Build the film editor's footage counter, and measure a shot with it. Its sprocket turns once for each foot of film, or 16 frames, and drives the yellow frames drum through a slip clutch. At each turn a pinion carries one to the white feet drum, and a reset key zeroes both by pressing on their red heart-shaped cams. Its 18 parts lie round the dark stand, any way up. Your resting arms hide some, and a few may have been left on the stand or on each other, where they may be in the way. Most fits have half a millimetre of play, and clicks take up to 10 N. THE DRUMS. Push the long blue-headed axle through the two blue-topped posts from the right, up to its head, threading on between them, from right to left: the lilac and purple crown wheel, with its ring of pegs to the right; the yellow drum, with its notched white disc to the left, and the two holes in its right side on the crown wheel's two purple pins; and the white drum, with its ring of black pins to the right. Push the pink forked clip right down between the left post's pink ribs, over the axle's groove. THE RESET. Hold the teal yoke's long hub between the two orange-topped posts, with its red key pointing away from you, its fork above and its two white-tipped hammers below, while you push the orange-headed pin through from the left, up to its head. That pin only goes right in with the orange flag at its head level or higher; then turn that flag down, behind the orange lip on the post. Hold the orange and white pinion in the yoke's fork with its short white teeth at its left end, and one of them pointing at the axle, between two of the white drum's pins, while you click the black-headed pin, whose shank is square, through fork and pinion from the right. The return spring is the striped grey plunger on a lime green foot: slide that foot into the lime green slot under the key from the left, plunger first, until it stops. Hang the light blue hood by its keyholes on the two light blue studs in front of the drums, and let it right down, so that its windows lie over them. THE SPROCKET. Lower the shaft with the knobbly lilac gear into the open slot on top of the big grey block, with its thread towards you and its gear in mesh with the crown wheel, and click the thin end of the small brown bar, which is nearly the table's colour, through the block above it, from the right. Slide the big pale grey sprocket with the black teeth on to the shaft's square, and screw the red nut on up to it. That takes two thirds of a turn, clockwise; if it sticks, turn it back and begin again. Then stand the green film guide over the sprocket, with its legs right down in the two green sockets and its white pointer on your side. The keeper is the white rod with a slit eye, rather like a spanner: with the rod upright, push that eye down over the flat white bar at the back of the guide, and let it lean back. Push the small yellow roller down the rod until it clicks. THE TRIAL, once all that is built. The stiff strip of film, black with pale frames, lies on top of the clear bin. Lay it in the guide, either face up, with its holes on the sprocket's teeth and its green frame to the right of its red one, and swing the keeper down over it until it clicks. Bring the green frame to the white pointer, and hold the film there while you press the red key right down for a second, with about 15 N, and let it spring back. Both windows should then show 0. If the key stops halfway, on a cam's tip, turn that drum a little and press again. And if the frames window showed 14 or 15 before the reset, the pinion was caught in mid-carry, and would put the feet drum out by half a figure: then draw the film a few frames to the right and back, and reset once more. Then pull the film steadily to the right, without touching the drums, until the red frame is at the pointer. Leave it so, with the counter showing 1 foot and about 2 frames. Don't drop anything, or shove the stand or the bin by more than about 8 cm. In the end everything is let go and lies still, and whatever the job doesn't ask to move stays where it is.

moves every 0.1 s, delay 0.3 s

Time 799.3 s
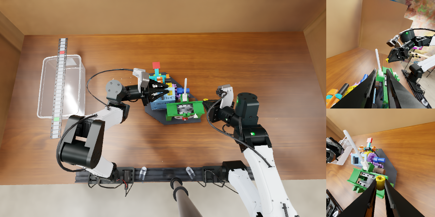C573 R545675316451559564587539530017 L507668327599495510508474404023

L491505496496500500500
L493506496495500500500
L496507496495500501500
L498506496496500500500
L498505496497500500500
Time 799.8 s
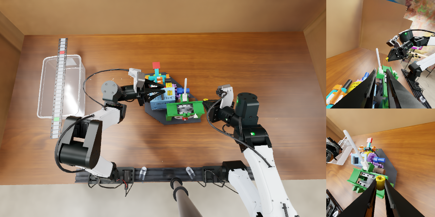C573 R545675316451559564587539530017 L504668327599496511509473404023

L498505496497500500500
L498507497496500500500
L499505498497500500500
L499503499
L499502499
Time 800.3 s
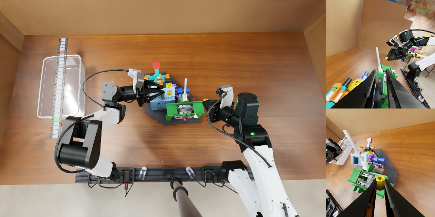C573 R545675316451559564587539530017 L503669326599496511509472404023

hold
hold
hold
hold
R494490504503495504490
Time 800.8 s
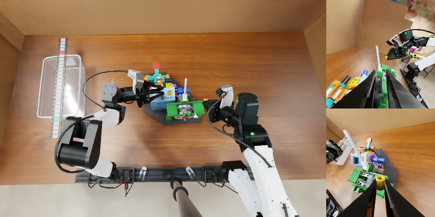C573 R545675316451559564587539530017 L503670326599496511509470405023

R488479508507491507490
R483467513511487510490
R479457516513484511490
R477450519515482512490
R476449519516481513490
R476455517516481513490
R477460515514481513490
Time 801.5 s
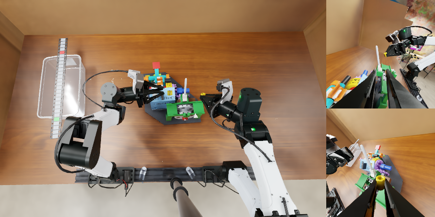C573 R541667320438546563578544544017 L503670326599496511509470405023

R477467514512481513490
R477472514511481513490
R479479512508482512490
R480486511505483511490
R482490509503486510490
